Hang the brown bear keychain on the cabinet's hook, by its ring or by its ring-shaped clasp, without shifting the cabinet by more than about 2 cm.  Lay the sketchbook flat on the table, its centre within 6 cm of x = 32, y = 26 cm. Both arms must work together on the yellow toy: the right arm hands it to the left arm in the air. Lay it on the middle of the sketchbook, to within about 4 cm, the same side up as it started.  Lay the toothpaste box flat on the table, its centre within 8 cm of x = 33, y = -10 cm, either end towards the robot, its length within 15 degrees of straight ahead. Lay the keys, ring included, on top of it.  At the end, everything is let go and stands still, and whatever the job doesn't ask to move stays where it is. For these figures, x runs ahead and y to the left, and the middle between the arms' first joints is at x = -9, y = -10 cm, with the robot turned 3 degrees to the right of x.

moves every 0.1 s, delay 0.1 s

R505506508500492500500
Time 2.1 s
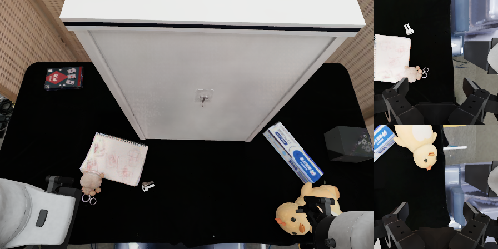C568 R562628237500600498490498401085e551543121 L439631248500600497490497401085e426543132

R509512516500484500500
R514518523500477500500
R517522527499474500500
R518524529498472499500
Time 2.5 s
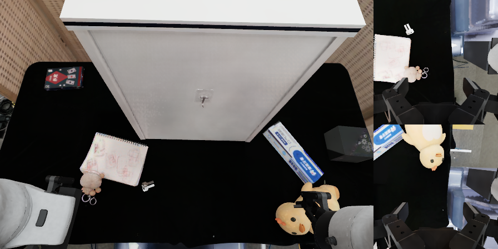C568 R564630241500600500504500400085e552542124 L439631248500600497490497401085e426543132

R519524530498471499500
R519524531498471499500
R519524532498471499500
R519523532498471499500
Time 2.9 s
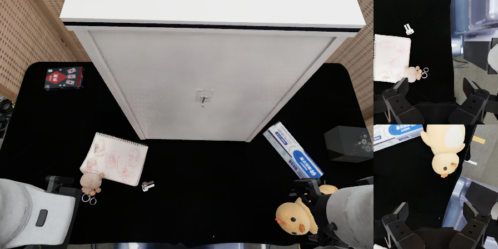C568 R569637249500600500534501406085e556538135 L439631248500600497490497401085e426543132

R519523532498471499500
R519524531498471499500
R519524531499471499500
R520524531499471498500 L496511503500505500460
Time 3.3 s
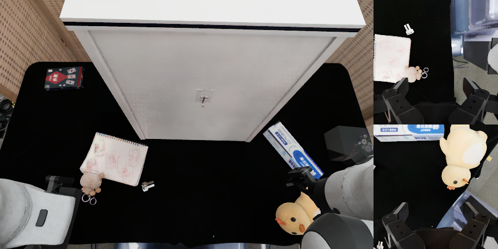C568 R574642257499600500558501419085e558536146 L439631248500600497490497401085e426543133

R520524531499471498500 L493521505500509500460
R520524531499471498500 L489532507500514500460
R520524532498471498500 L486540507500516500465
R520525532498471499500 L486544507499517500474
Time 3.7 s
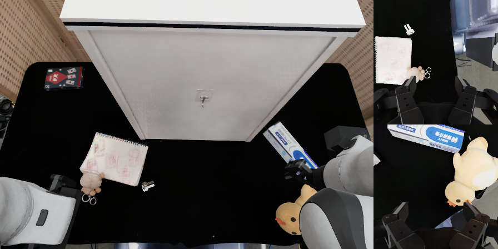C568 R579648265500600501579501438085e559535157 L437635250500600498480498402052e426542135

R519525532498471499500 L487545507499517500484
R518526533499471500500 L488544507499518501494
R517526533499472500500 L488543507500518501500
R517526533499472501500 L489543507500518500500
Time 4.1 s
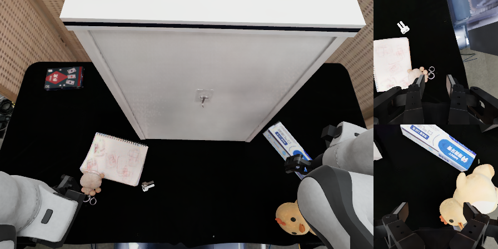C568 R584654272501600501593499463085e560536169 L433646252500600499466499406036e425539142

R517526533499472500500 L489543507500518500500
R517526533499472500500 L488543507499518500500
R517526533499472500500 L488543507499518500500
R518526532499472500500 L488543507499518500500
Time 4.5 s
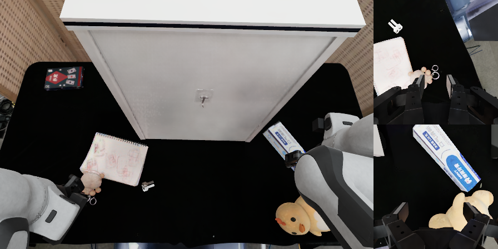C568 R588659280501600501600499490085e559538180 L429657255500600500451500413036e425537151

R519527532499472501500 L489543507499518500500
R521527532499472501500 L489543507499518501500
R521527533499472501500 L489543507499518501500
R519526532499474500500 L489542506499517501500
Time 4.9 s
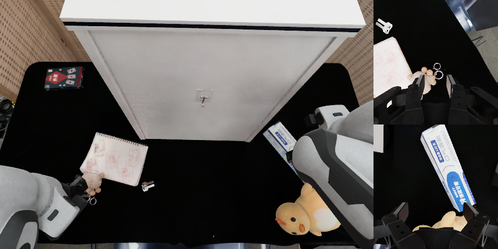C568 R592664287501600500599499515085e559542189 L426666257500600500439500421036e425535161

R516524529500476500500 L490538505499516500500
R512522526500480501500 L491533504499514500500
R508517519500486501500 L494524503499510500500
R507514516500489501500 L496520503499508500500
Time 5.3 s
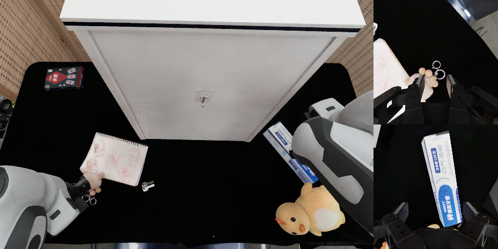C568 R596670294501600500593499538085e560546198 L423676259500600500428500431036e425535172

R507512514500490501500 L497517504500507500500
R506511513500490502500 L498515504500506500500
R506511512500491502500 L497515504499506500500
R506512512500492502500 L498515504499505499500
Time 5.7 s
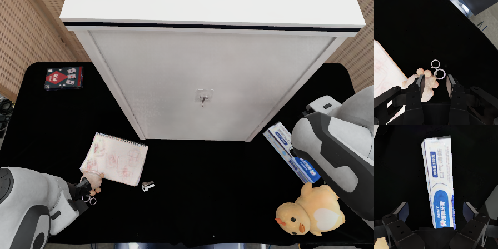C568 R598672297501600500589499546085e561548201 L422679259499600501424500435036e425535177

R505512511500492502500 L497515504499505499500
R505512511500492502500 L498515505499505499500
R503510509500494501500 L498513504499504500500
R503508507500496501500 L499510503
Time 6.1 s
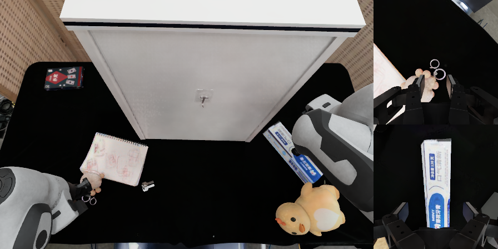C568 R599673299501600500585499552085e562550203 L421682260500600500422500438036e426536180

R501507505 L500507503
R501506504 L501506502
R501506503 L501505502
R502506503 L500505501
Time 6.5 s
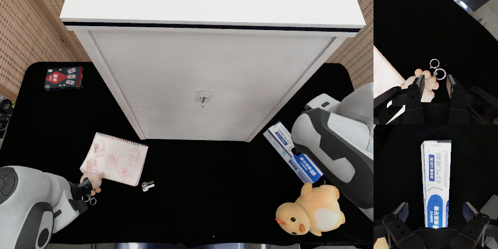C568 R599673299501600500585499553085e562550204 L421682260499600500421500438036e426536182

R502506503 L500505501
R501505503 L500504501
R501503502 L500502501
hold
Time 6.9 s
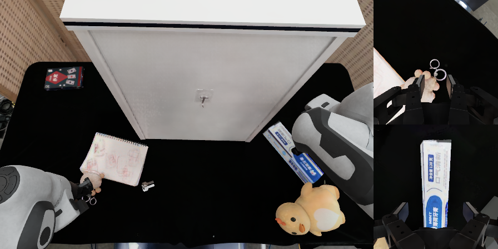C568 R600675300500600500584500554085e563551205 L421684261500600500421499439036e426536183

hold
R499498500
R499498500
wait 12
R500514496
R500529493
R500530493
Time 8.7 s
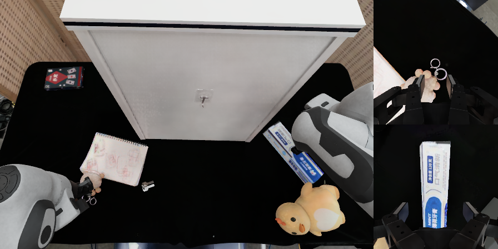C568 R600676300500600500584500554085e563552206 L421683261500600500421500439036e426536183

R501539494
R502543496
R502545498 L500501498
R503546499 L500501498
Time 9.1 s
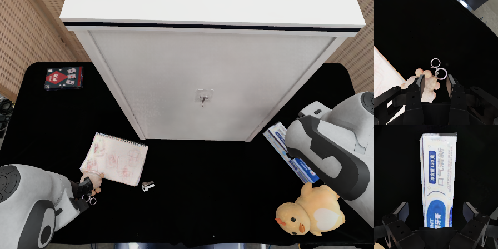C568 R599686298500600500585500553085e563555209 L421683261500600500421500439036e426536183

R503539500 L500501498
R503532501
R502521502
R502512503
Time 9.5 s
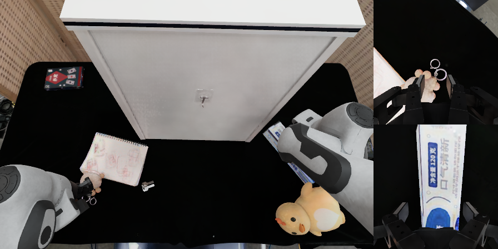C568 R599694297500600500585500553085e564558213 L421684261500600500421499439036e426536183

R502507504500499501460
R502505504500499501460
R503505504500499500460
R503505504500499500460
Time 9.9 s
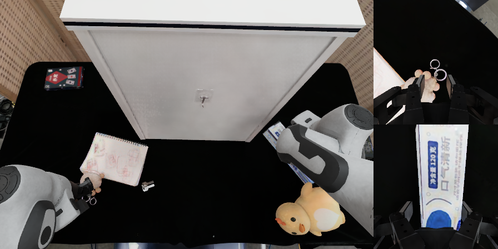C568 R599695297500600500585500553068e565559214 L421684261500600500421499439036e426536183

R501506503500499500460
R500507502499499500460
R501507502500500500460
R502508502500500500460
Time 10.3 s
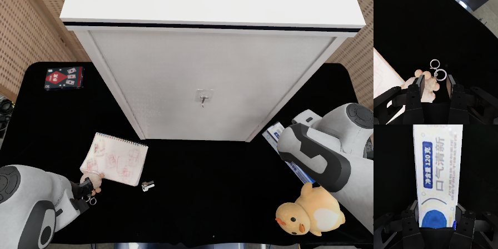C568 R599695298500600500584500554049e565559213 L421684261500600500421499439036e426536183

R501508502500500500460
R501508502500500500460
R501508502
R501508502
R501508502
R501508502
R501493502
R501478502
R501463502
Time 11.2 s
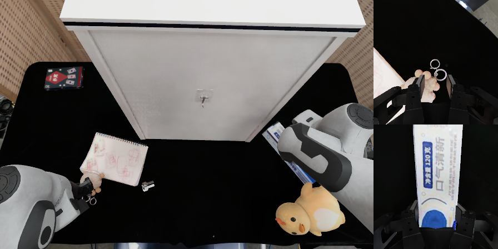C568 R599695298499600501584500554049e565558213 L421684261500600500421500439036e426536183

R501462500
R501452497
R502447494
R503442492
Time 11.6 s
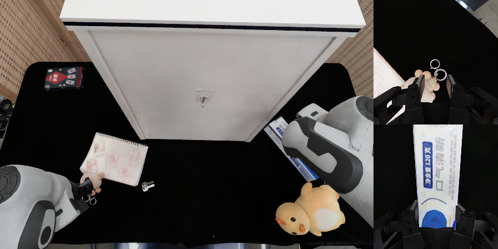C568 R599687300498600502584500554049e565556210 L421684261500600500421500439036e426536183

R503453491498501498490
R500453487497502498490
R497453482497503498490
R494450477497503498490
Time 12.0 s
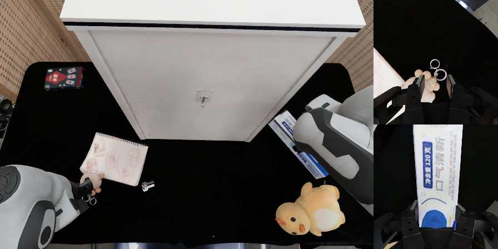C568 R599673300498600502583501555049e564550203 L421684261500600500421500439036e426536183

R487457467498506497490
R479466457498508497490
R472476447498510498490
R476484453497508498490
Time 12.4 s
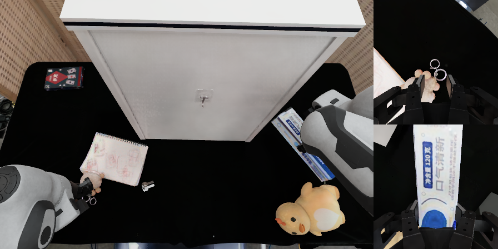C568 R596664296498600502585501552049e563545196 L421684261500600500421500439036e426536183

R476489452498508498490
R476491452499508498490
R473493449499509498490
R478493458500508497490
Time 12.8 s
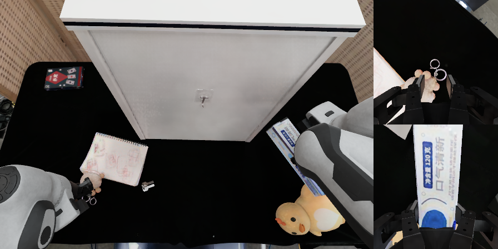C568 R588662286497600499588502547049e560541187 L421684261500600500421500439036e426536183

R473493460501508497490 L502504498
R468493462501509497490 L505508496500501500500
R463494461501510497490 L507512494
R470495467501508497490 L507512496
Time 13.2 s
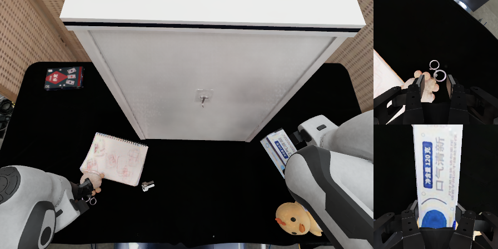C568 R581662277498600498591503541049e559538179 L421684260500600499421499439036e426536183

R467495471502508497490 L508515497501502500500
R464495474502508498490 L508517498
R458495475502509498490 L509520498
R467495479502508498490 L508518499
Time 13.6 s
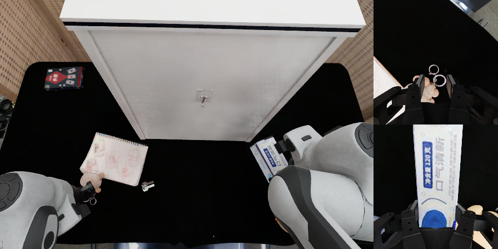C568 R570662271498600498594503535049e557536173 L422686258501600500420501440036e427536184

R464495483502508497490 L507518500
R462496486502509497490 L505519502
R457496488501510497490 L504520503
R466497489501508498490 L504518503
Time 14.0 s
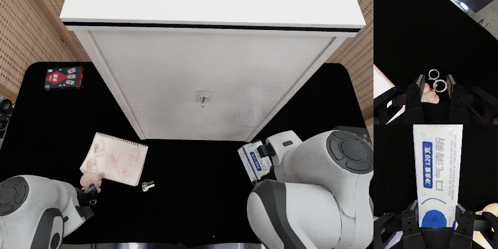C568 R557662268498600499596502528049e555536169 L423690257501600500420501440036e428537188

R465497490501508498490 L504517503
R464497491502508498490 L504516504
R459497491502509498490 L504516504
R466497491502508499490 L504514505
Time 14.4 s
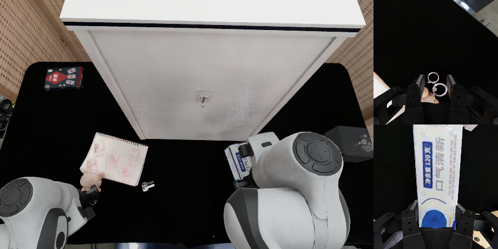C568 R547662267499600499597501524049e553536169 L423693257501600500420501440036e429538191

R464497491501508499490 L503514505
R462497492501509499490 L503513505
R457498493501510499490 L503513506
R465498494501509499490 L502512506
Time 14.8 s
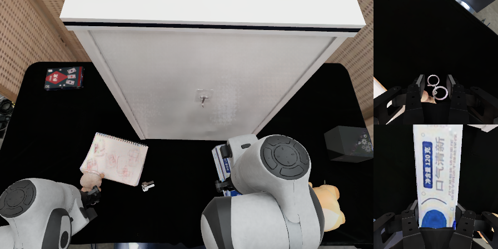C568 R534662266500600499598500518049e551536169 L423695256501600500420501440036e430539194

R462498496501509500490 L502510506
R461498498501510500490 L501509507
R456498500501510500490 L501509507
R464499501501509500490 L501508507
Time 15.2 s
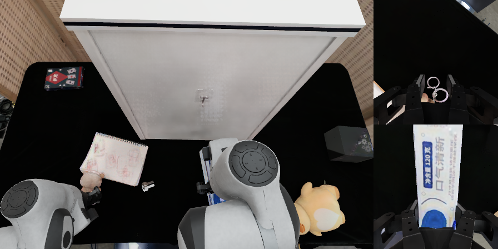C568 R523662265500600499599500512049e549536169 L424696256501600500420501440036e430539195

R461502501501509500490 L501508507
R460504501500510500490 L501508507
R455505501500511500490 L501508507
R463504502500509500490 L501508507
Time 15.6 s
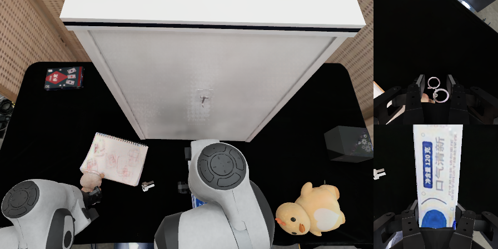C568 R513662264500600500600500506049e548536171 L424696256501600500420501440036e430540196

R468516502500508499490 L500507505
R473527503500507499490 L499505503
R475537503501507499490 L499502501
R483545503501505498490 L499502501
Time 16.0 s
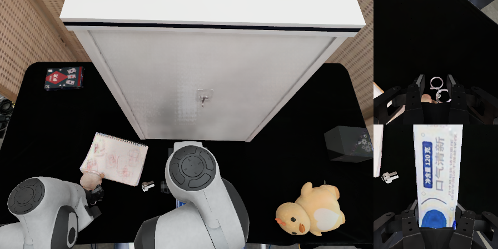C568 R503666264499600499600501501049e545538176 L424698258500600500420500440036e431541199

R490550503501504498490 L499502501
R496549503501503498490 L499502501
R499538504501502498490 L499503501
R501533504 L499503501
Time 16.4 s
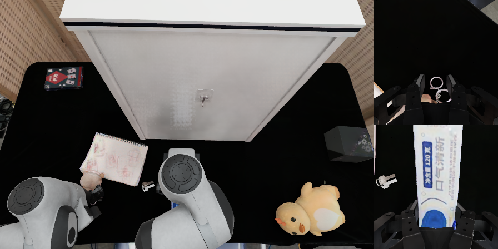C568 R499680264498600499600502499049e542541186 L424698258500600500420500440036e431541199

R502527505501502498490 L499503501
R502523505502502498490 L499503501
R502520505502502498490 L499503501
R502517505502502498490 L499503501
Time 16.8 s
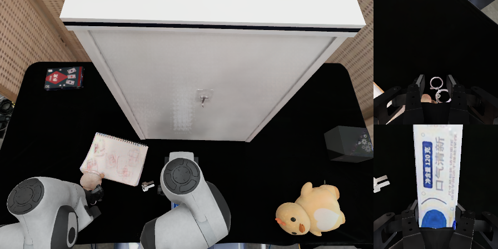C568 R499688264498600498600502499049e541544193 L424698258500600500420500440036e431541199

R501514504502502498490 L499503501
R501512504502502498490 L499503501
R501510504502502498490 L499504501
R501510503502502498490 L499504501
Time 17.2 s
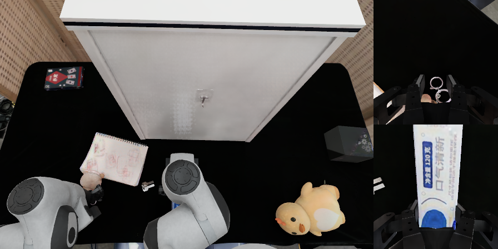C568 R499693264498600499600502498049e540547197 L424698258500600500420500440036e431541199

R501510503502502497490 L499504501
R501508503502501497490 L499504501
R501505503501501498490 L499504501
R501504503 L499504501
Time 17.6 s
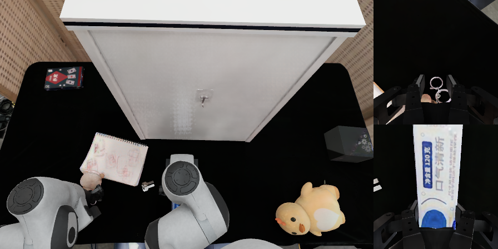C568 R499695264498600499600502498049e539547198 L424698258500600500420500440036e431541199

R501504503 L499504501
R501504503 L499504501
R501504503 L499504501
R501504503 L499504501
R501504503 L499504501
R501504503 L499504501
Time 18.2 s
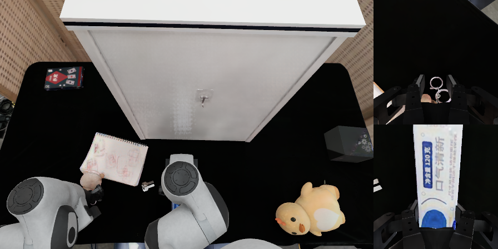C568 R499695264499600499600501498049e539547198 L424698258500600500420500440036e431541199

R501504503 L499504501
R501504502 L500502500
R501504502 L500500500
R501504502501501498536 L500501500500501501464
R501504502501501498536 L500501500500501501464
R501504502501501499536 L501499499500502501468
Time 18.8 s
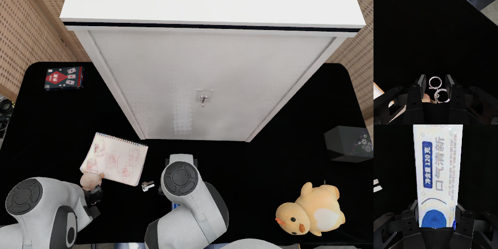C568 R499695264499600499600501498057e539548198 L423698257501600500421500439022e431541198

R500500500500500500528 L500500500500500500500
R500500500500500500520 L500500500500500500504
R500498500500500500512
R500498499
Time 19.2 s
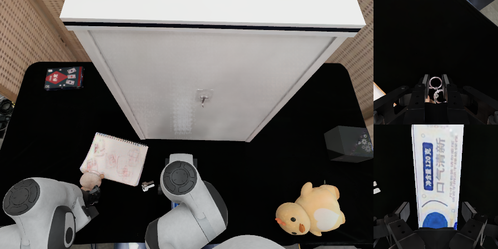C568 R499696265499600499600501498083e539548199 L423698257501600500421501439023e430541198

R501498499
R501498498
R501498498
R501497498
R501497498
R501497498 L499500498500500500475
R501497498 L499500498500500500475
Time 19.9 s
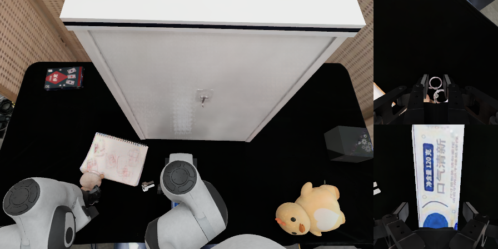C568 R499696265499600499600501498085e539548199 L422698257501600500421501439021e430541198

R501497498 L500498498500500500479
R501497498 L501498498500500500480
R501497498 L501498497500500500480
R501497498 L501498497
R501498498 L501498497
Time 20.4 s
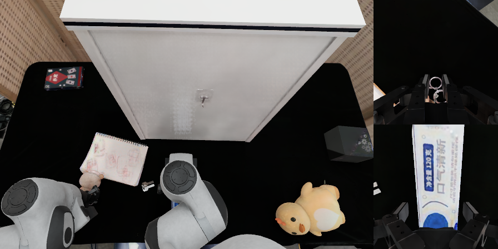C568 R499696265499600500600501498085e539548199 L422698257501600500421501439020e430540198

R501499498 L501498497
R501499497 L501498497
R501500497 L502483497498493498490
R501500497 L502468497496486496490
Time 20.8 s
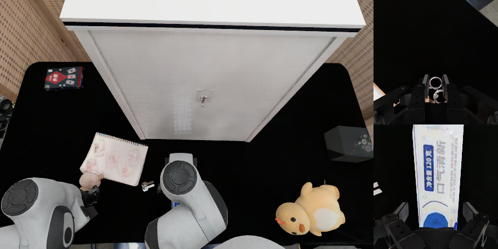C568 R499695265499600500600501498085e539548199 L422698257501600500421501438020e430540196

L502464497495485496490
R501486499 L503450499495481494490
R501471500 L504442499495478493490
R503458500500501500500 L504436497494475492490
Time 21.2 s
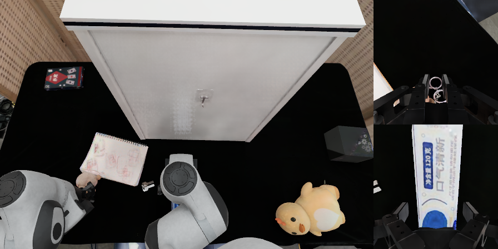C568 R499694265500600500600500498085e539546196 L422689257506600495433500426020e427537187

R505451500500503500500 L504433497495473492490
R512449498500507501500 L505434497495472491490
R517452497499510501500 L508436497495472491490
R523456496499513501500 L514439498495472490490
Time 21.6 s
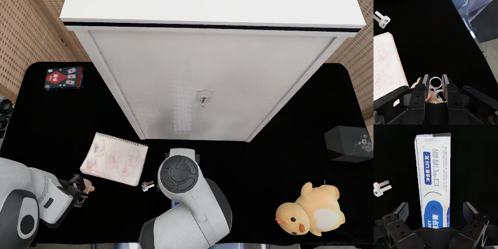C568 R501680266500600500600500492085e542542187 L423672258515599493454501411020e425535173

R526459495499515501500 L519442499496471489490
R528462495500516501500 L524445501497471489490
R529463494500517501500 L527448502497471489490
R532470493500517501500 L532451504497472489490
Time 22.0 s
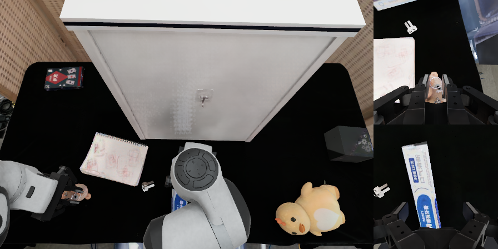C568 R509668265501600500598499478085e546538176 L429657261527596496481502402020e423535161

R535477492499517501500 L535453505498473489490
R527486493499513501500 L528464502498480491490
R528491493499513502500 L530467502498480491490
R529493493500513502500 L533467503499479491490
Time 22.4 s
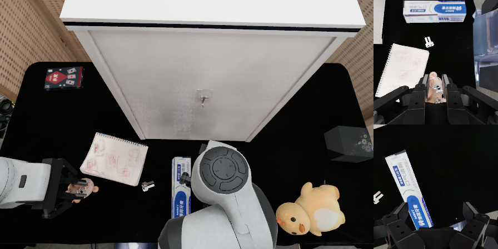C568 R518662263501600500594499465085e548536168 L437647264535593503503502400020e423536154

R524495494500512502500 L530471502499482492490
R529496493500512502500 L533469504500481492490
R531498493500513502500 L536467506501480491490
R527499494499511502500 L531472505501482493490
